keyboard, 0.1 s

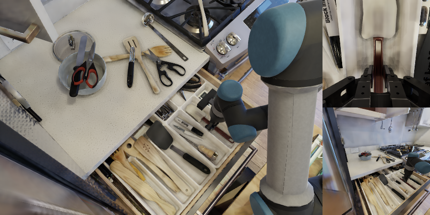R 221 991 413, 0 100 0, 68 0 73, 16. Camera 865, 0 89 45, 100 0 0

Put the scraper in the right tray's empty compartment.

> z15
